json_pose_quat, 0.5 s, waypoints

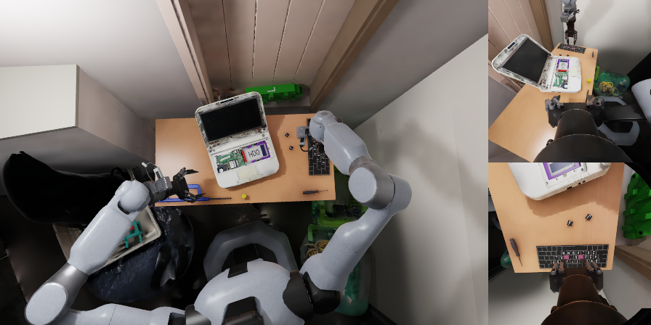R 435 -457 24, -6 -16 -99, 95 -30 -1, 47. L 425 52 126, -1 -65 -76, -100 -4 4, 86. Camera 284 -81 1363, 13 -4 -99, -31 -95 0
{"right": {"position": [0.435, -0.457, 0.024], "rotation": [0.048, 0.803, 0.589, -0.071], "gripper": 0.047}, "left": {"position": [0.425, 0.052, 0.126], "rotation": [0.256, 0.680, -0.646, 0.235], "gripper": 0.086}}

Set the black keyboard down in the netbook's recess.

{"right": {"position": [0.436, -0.454, 0.012], "rotation": [0.050, 0.803, 0.589, -0.071], "gripper": 0.046}}
